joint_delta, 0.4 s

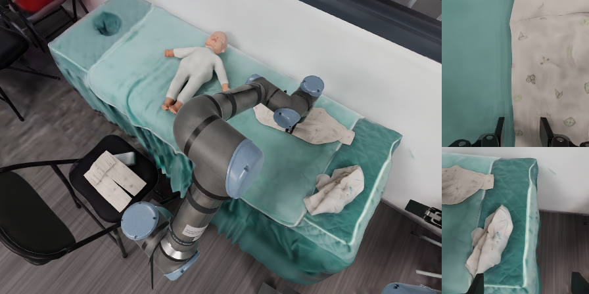R joints -71 -54 -113 -77 82 15, 375 -349 402, 45 1 -89, 3 -100 0, 87. L joints -102 -126 -86 -58 90 -106, 640 36 31, 0 0 -100, 100 8 0, 40. Camera 45 32 1004, 34 21 -92, 52 -86 0

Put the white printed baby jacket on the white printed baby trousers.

R500500500500500500501 L501503487511500501499
